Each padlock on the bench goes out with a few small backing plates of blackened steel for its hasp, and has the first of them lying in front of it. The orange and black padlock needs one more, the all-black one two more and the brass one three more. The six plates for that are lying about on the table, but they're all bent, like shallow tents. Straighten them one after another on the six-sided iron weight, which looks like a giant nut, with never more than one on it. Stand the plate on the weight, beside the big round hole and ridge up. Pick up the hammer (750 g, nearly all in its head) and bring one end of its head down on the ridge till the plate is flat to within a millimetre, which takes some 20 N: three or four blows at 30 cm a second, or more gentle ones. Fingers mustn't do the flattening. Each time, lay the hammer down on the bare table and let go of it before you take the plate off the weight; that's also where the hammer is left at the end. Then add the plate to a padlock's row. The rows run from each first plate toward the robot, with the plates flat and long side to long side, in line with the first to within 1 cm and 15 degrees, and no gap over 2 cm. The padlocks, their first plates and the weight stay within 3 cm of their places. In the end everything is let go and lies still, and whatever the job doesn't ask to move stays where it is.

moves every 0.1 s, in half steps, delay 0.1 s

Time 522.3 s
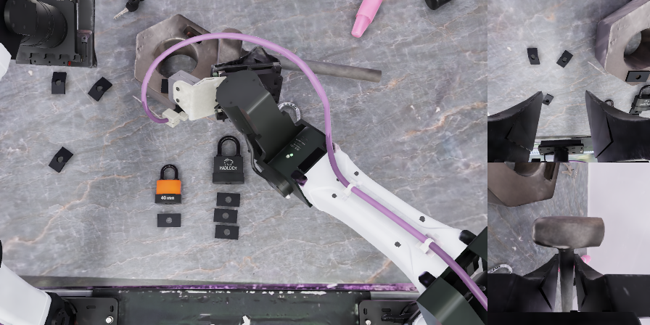C582 R506682322473557577511422562021 L433679320502594533600500494059

R586504478443512521490 L528502497
R584502477442512523490 L553506494
R581506474443512521490 L573510492
R576516470440510522490 L583514490
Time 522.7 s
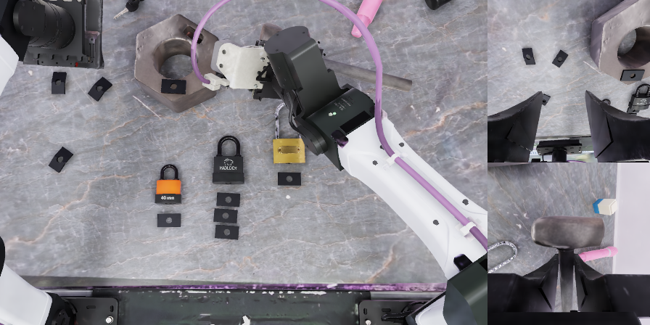C582 R520686325473573563523441578021 L437679319503594533600499493059

R571532465439508521490 L580516491500494500500
R568554459433508519490 L577520494499490502500
R561578454427506519490 L575524497499488502500
R553598447422504519490 L576528500499490502500
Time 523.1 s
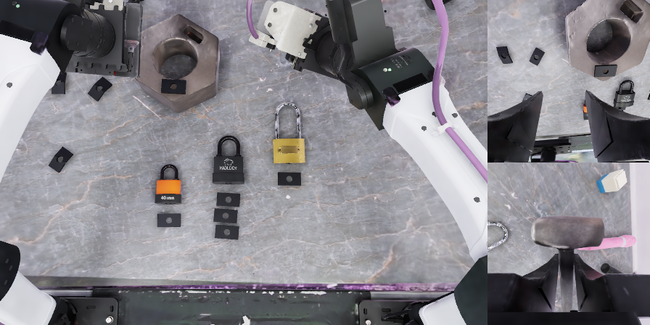C582 R534685329470580552535458584021 L451680316504594533600499491059

R548604438420504520490 L577526503501490503500
R540602432419504522490 L577522507504490502500
R528590429423504523490 L571516511506490501500
R510568426434500522490 L555514515506490501500
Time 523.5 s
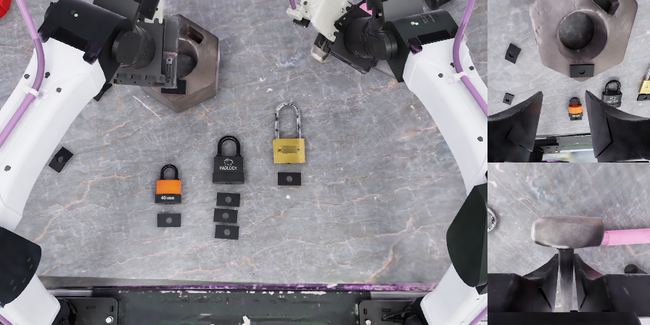C582 R545698331468589534544482588021 L463684313503595530600499491059

R498558419446496518490 L531524518506490501500
R489548415456494516490 L515530522506490501500
R484542417461492516490 L509534524506492501500
R485546418463492515490 L505540518506494502500
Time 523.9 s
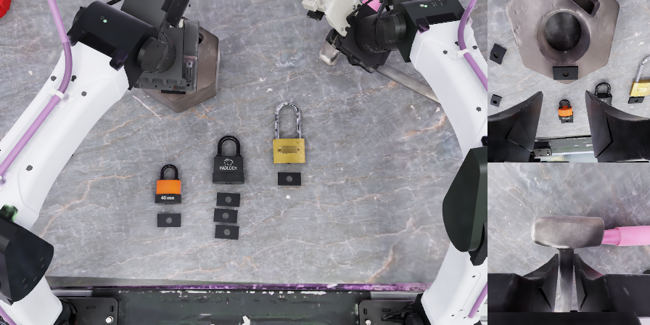C582 R548705332466590526547492588021 L469686313503595531600499493059

R491552420464492513490 L502542516503494503500
R492554416463494510490 L503536514503496503500
R493556414461494509490 L503532514
R490558411460494511490 L503532514
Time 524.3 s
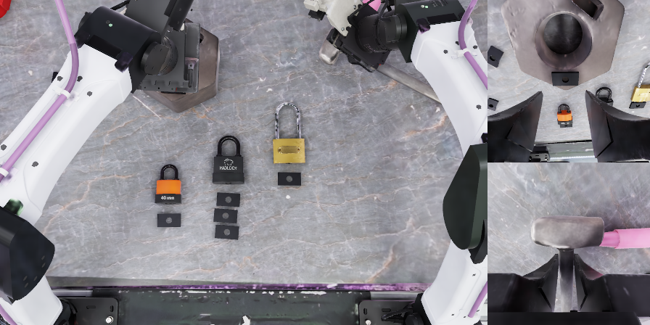C582 R549706333465590527547492588021 L469690313503595532600499494059

R490558411460492511490 L502534512
R490558411460492511490 L502534512
R490552411460494511490 L502530512
R487546409463494510490 L502524512
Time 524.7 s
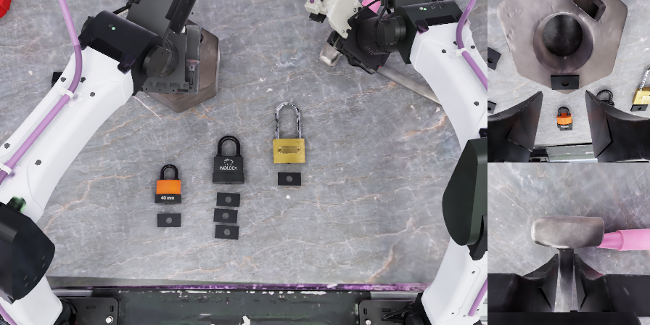C582 R550709333465590526546492588021 L469692313503595532600499494059

R485540409462494512490 L501520513
R485538409462494512490 L502520512
R484532410460494511490 L500520511
R484532410462494512490 L501520509
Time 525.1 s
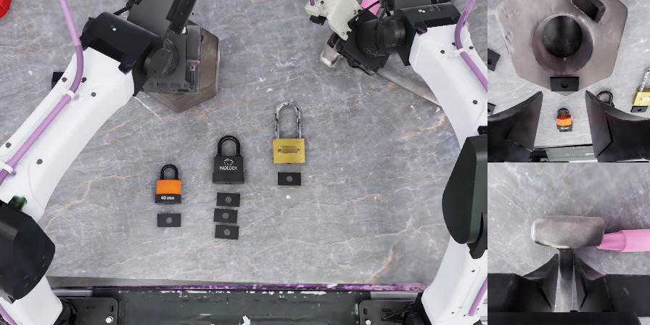C582 R550711333465590526547493588021 L469692314503595532600499494059

R485530413463494510490 L499516508
R488526421466494507490 L500510504
R492514433472496505490
R495506452479496504490
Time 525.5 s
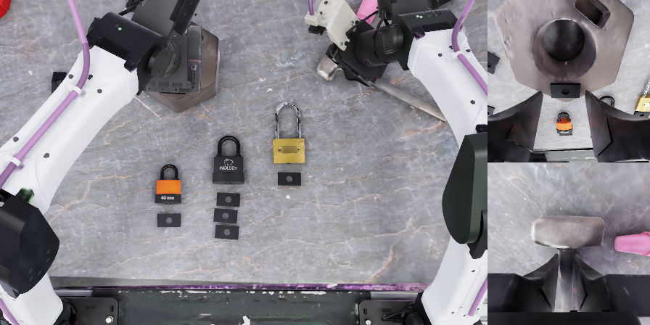C582 R548714327461590518545501589021 L469695315501595533600500496059

R496504463482498501490
R500504470485498500490
R501504477489500500490
R501502487494500499490
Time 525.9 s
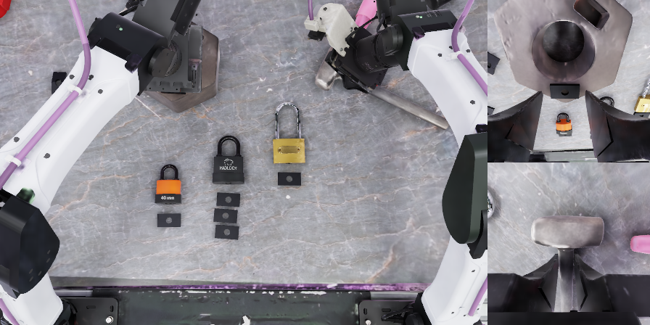C582 R548714323460591512544508589021 L469695315501594533600500496059

R500500496
hold
hold
hold
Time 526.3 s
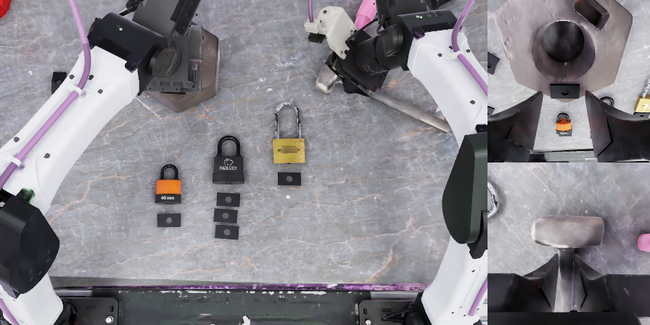C582 R548715321460591510544510589021 L469695315501594533600500496059

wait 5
R501500503501500498527
R501500503501500498527
R501500503501500498525
R508508497
